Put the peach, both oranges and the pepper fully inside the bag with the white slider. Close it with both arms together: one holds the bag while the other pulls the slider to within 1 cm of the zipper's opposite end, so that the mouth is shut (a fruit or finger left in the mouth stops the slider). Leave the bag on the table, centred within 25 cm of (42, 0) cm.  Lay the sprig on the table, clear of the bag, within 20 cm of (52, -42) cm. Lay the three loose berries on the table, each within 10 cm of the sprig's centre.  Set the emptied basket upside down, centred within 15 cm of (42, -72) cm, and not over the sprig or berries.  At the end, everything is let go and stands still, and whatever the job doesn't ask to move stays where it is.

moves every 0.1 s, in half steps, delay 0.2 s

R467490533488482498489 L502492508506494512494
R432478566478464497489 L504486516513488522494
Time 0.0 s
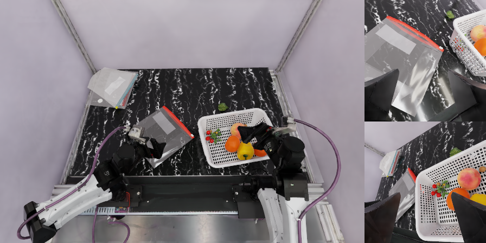C559 R560669343479524595580560503088 L478693345548525584586469460089

R403466595470448495481 L505476524519484531489
R393440611476444497489 L503454532527480531493
R391424607486442498482 L499434540535474527489
R387416601490438502489 L497428542537472527493
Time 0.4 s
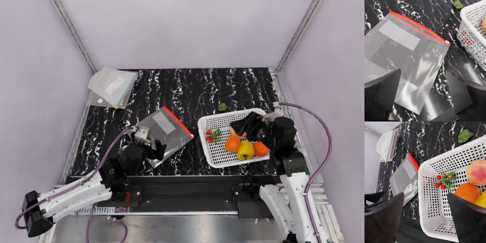C559 R549672354462547580580559503068 L480698346542532585591485461077

R380434587490434504485 L497432540535472527489
R382458575484434504492 L495434540535472529493
R388500557478438507490 L495434538535472527489
R391522545476442507495 L497434534535474527493
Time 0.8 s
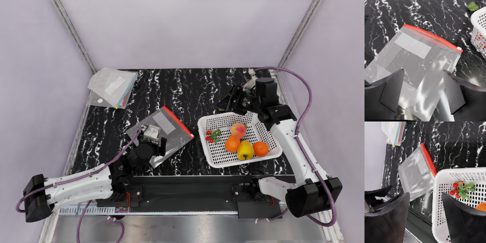C559 R534665372443555561577561517051 L481696351529528592594508468065

R395550533476446509495 L499432532535474527489
R397562527478448511500 L499432532533474527493
R399578525480450515500 L499434530533474529489
R399586527480452517500 L499434530531474529493
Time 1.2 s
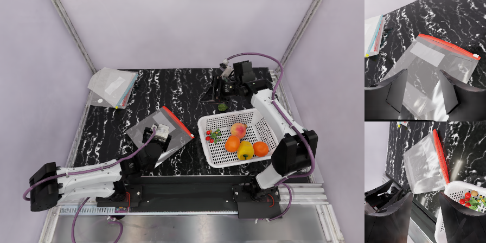C559 R519675381430562536571566525045 L481694357516520597593530479053

R397588529480454519500 L501436528531476529489
R395586535485456520500 L503436526531476527493
R393582537485456522500 L505436524531478527489
R395582535483456522500 L505434522531478525493
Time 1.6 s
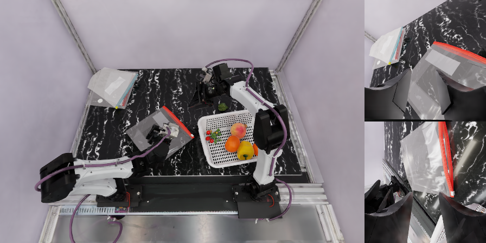C559 R508693386425564514565571525045 L480691362506511599587548490043

R407580531483458522500 L505432522531478525488
R419582520479460521500 L505430522531478525493
R460576509482470516500 L500438516524484513495
R492568504486478512500 L494446508518488502500
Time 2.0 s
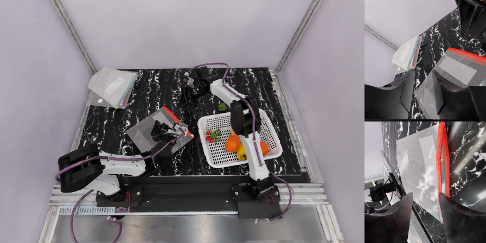C559 R493711395420560495556577530045 L481689367497499600576565503030

R512532488488486510500 L488452500514492492500
R510494490494490510500 L490464500510494490500
R508474494498494510500 L494476500506496492500
R504476496498494508500 L498484502502498494500
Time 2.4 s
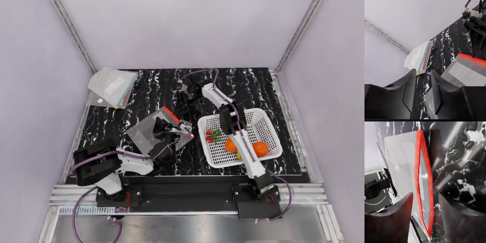C559 R490725397419557483551581530044 L480684368492491599571569512027

R504476498498496508500 L500490502
R502476498500496508500 L500494502
R504482496498498508500
R504486496498498506500
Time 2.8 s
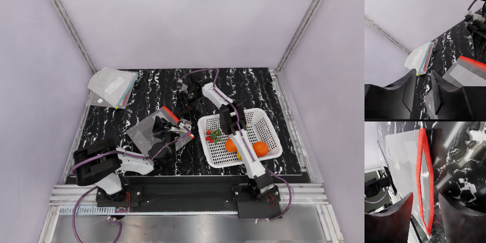C559 R490724397419556482549581531044 L481682368491490599573567513027

R502488496
R500490496
R498492498
R498494498
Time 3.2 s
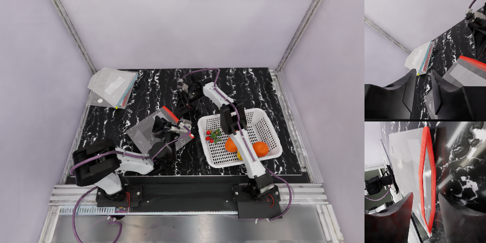C559 R491723397418553481547583530044 L480682369491490599573567513027

R498494498
R498496498
R498492500
R496488504
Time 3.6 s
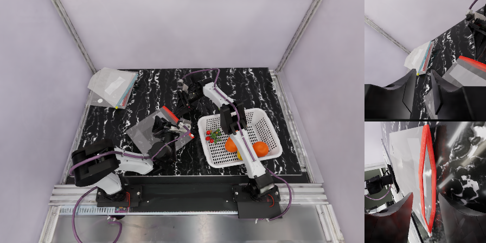C559 R491723396418553480547583530044 L480682369491491599573567513027

R496488504
R496488504
R480486497
R468486491506500502500
R460488487506500500500
R466496489
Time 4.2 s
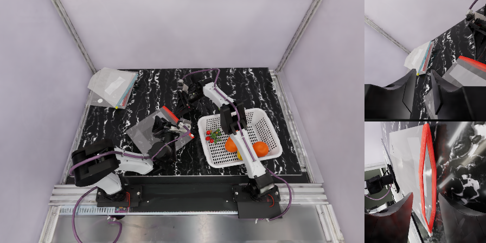C559 R490722396418553481547583530044 L480682369491491599573567513027

R466502493
R474510495504502498500
R480514497
R480512499504504496500
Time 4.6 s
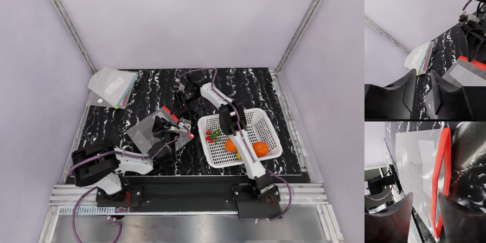C559 R485720393417552480545583533044 L480682369491491599573567513027

R480506503506504496500
R476506501506504496500
R478506497504502496500
R484510500504502496500
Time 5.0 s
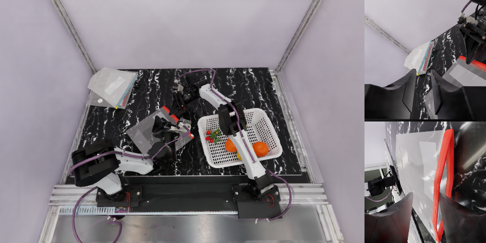C559 R484720393417552481545583532044 L480682369491491599573567513027

R490512504504504496500
R494512506504504494500
R496514506502504494500
R496512506502504494500
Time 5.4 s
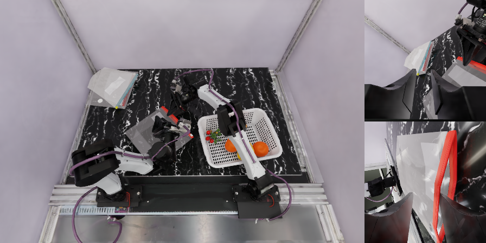C559 R482719392417552481544583533044 L480682369491491599573567513027

R496512506502504494500
R496510506
R496508504
R498506504
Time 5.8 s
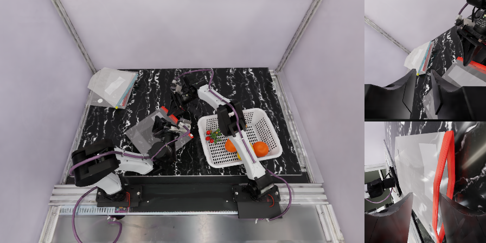C559 R482720392417553482546582533044 L480682369491490599573567513027

R498504504
hold
hold
R500502502500500502460
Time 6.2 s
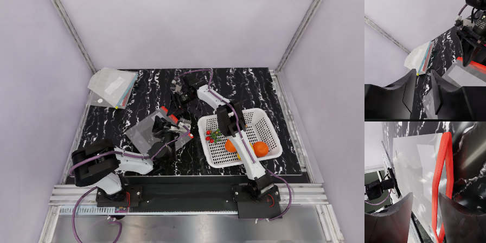C559 R481721392418554483547582533044 L480682369491490599573567513027

R500502502500500502460
R500504500500500502468
R502504498
R502504498
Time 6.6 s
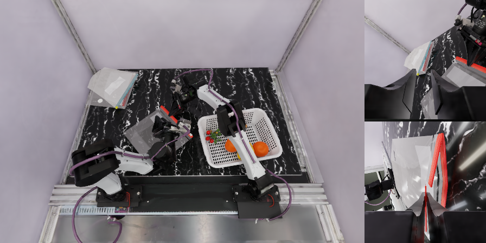C559 R481720393418554483547582534002 L480682369491490599573567513027

R502506494
R502506494
R502506494
R502500494
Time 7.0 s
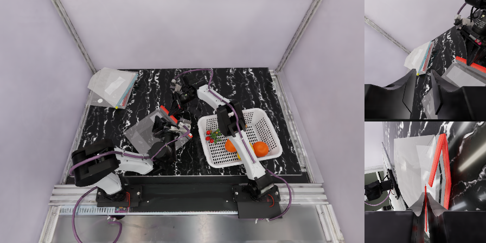C559 R481720393417554484546582535002 L480682369491490599573567513027

R502496496
R502484496
R500470498
R500458498
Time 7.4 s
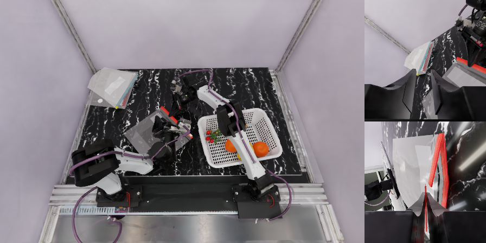C559 R481722392418554483547582534002 L480682369491490599573567513027

R500448498
R498448500
R496450500
R498458500
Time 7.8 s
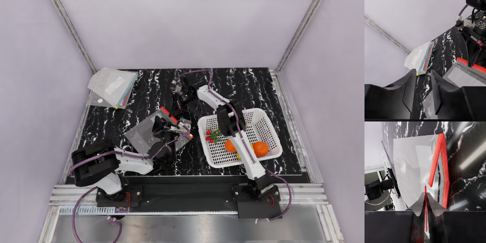C559 R481721392418555483548582532002 L480682369491490599573567513027

R498462500
R498462502
R498460502
R498462504
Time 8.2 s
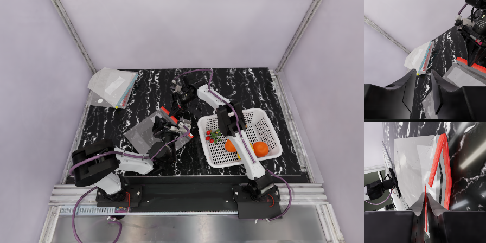C559 R481720392418555482548582532002 L480682369491490599573567513027

R498470502
R498482500
hold
R500510498
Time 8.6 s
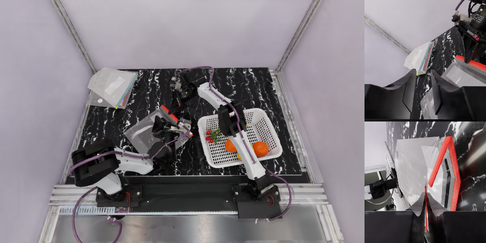C559 R481715392417554484547582534002 L480682369491490599573567513027

R500512498
R500512500
R500512500
R500512500
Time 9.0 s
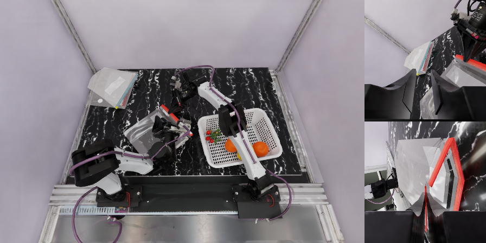C559 R481713392417553483546582534002 L480682369491490599573567513027

R500512500
R500512500
R500512500
R500512500
R506480512500520498499
R515448524502540496499
R521420533504556496499
R518378556516566496499
R514362576528572499499
R518378578526574499499
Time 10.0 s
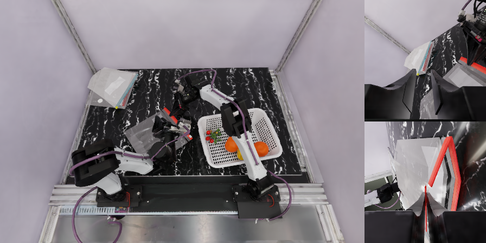C559 R482712389418556489554582521002 L480682369491490599573567513027

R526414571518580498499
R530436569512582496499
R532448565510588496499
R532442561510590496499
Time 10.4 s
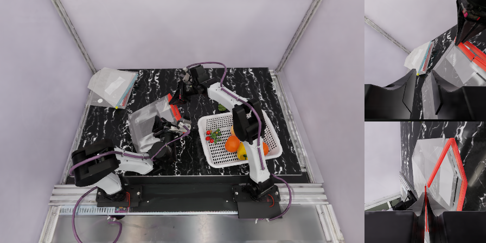C559 R483695396421557521560580508001 L480682369491490599573567513027

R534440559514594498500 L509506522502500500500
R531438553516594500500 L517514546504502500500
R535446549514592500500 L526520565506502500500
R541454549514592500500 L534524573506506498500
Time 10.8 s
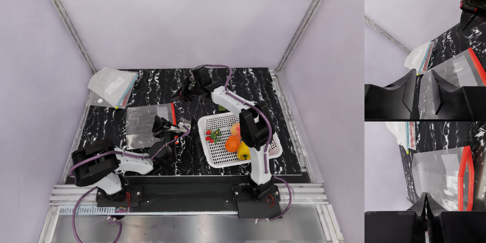C559 R485691401434560545562577487000 L480682370490490599573567514027

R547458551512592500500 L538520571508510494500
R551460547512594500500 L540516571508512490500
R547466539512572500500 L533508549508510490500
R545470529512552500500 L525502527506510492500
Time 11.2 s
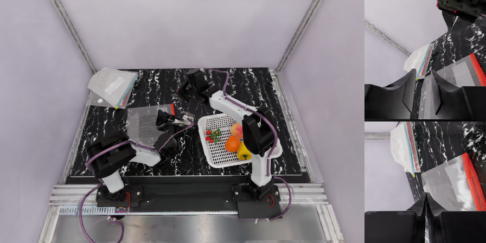C559 R486686406457560567554577465000 L483687382489489599571569516027

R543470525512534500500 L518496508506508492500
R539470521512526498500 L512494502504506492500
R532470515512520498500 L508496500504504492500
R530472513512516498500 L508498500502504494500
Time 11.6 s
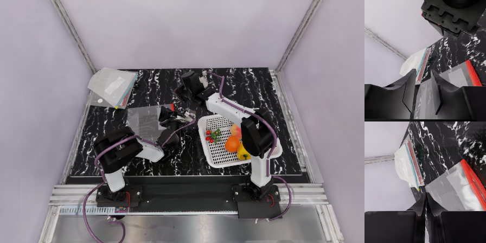C559 R486686408467560573549577458000 L485688385491488599571568515027

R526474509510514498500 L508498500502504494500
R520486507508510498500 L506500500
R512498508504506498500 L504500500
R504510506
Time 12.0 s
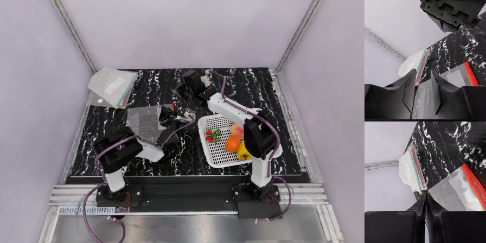C559 R490681409472557578546579459000 L486687385493487599574566514027

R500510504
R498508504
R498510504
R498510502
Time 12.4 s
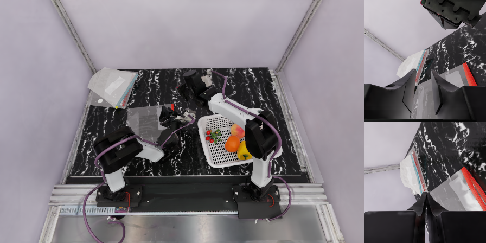C559 R490681409474556579546579459000 L486687386493487599574565514027

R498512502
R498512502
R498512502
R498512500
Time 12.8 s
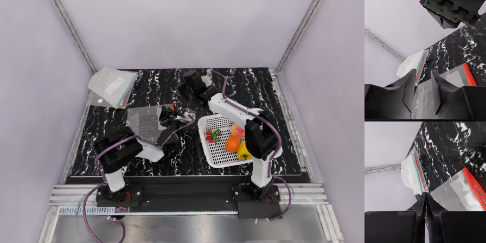C559 R491681410474556579545579459000 L486687386493487599574565514027

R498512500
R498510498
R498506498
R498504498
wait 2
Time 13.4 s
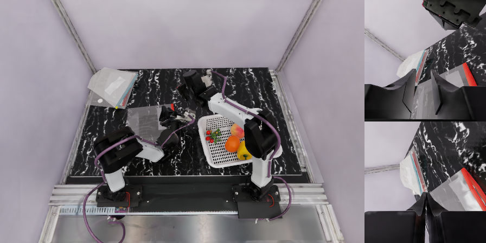C559 R490682410474556578546579459000 L486687386493487599574565514027

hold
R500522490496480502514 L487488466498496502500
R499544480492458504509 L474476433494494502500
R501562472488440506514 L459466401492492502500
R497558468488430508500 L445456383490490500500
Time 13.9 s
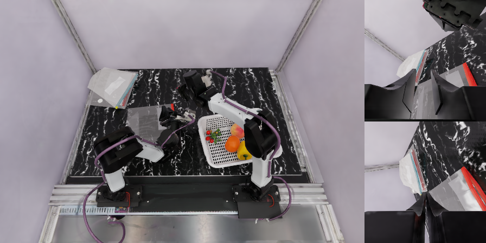C559 R490684409471557577547578460006 L486687385493487599574566514027

R483548464490422512512 L448472417492486500500
R475550455490416514508 L457496455490486506500
R475556447488414514513 L468518483490486512500
R478554445488412514508 L476524491492490514500
